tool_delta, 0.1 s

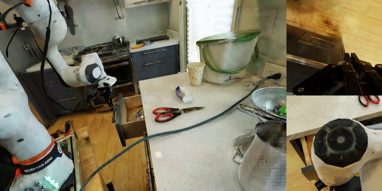R -266 458 704, 6 100 2, -39 1 92, 4. Camera 373, -8 49 87, 99 16 0

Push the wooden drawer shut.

R448487508503498500501
